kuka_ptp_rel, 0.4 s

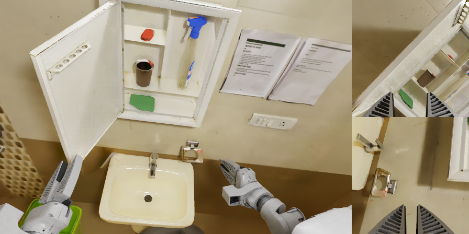R joints -104 -35 -51 -158 -126 -50 64, 360 -126 441, 87 0 -50, 50 0 87, 17. L joints 121 22 -83 -131 -114 61 -17, 349 399 670, 91 -41 -7, -24 -66 71, 49. Camera -5 332 1257, 58 -32 -75, -31 -94 16

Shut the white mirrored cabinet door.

R: GRIP(17.6)
L: PTP_REL {A1 1.81, A2 -0.49, A3 -1.14, A4 -0.25, A5 -0.28, A6 -0.48, A7 -0.26}
L: GRIP(50.6)
